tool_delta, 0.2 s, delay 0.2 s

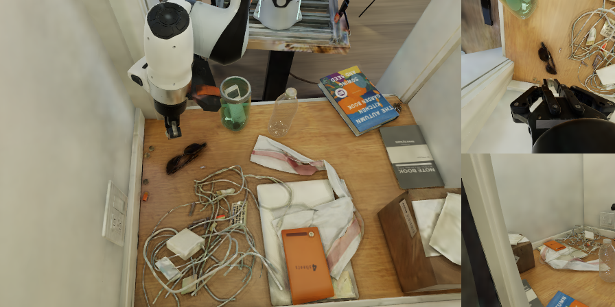R -158 665 403, -17 99 -2, 26 2 -96, 24. Camera 815, 0 89 45, 100 0 0

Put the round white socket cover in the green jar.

R563463438498509476476
